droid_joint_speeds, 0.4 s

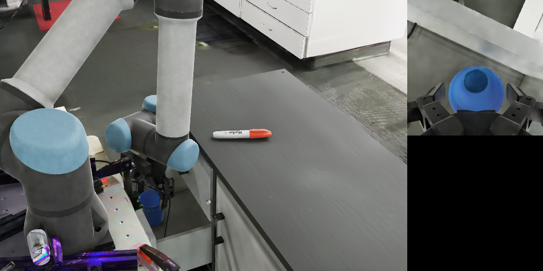R joints -151 -32 129 -178 -89 187, 256 304 96, -15 -6 -99, -39 92 0, 85. Camera -57 -726 1023, 35 76 -56, 91 -42 0

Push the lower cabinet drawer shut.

[0.06, -0.36, 0.06, 0.38, 0.00, 0.20, 0.20]
